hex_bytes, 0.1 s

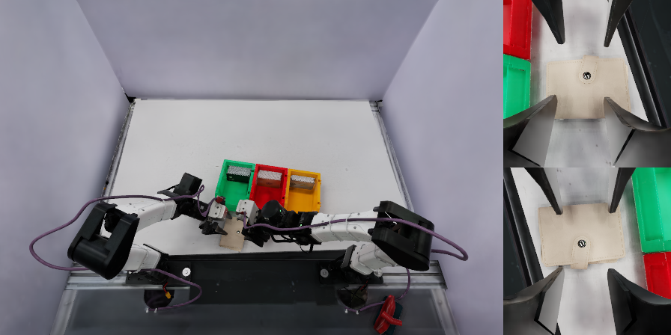R -5 900 298, -76 62 21, 28 1 96, 46. L -78 902 318, 87 46 -18, -21 2 -98, 51. Camera 957, 0 86 52, 100 -1 0

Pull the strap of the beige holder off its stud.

8017F58287F77FC7FD7E48008008007F47FC8036EC
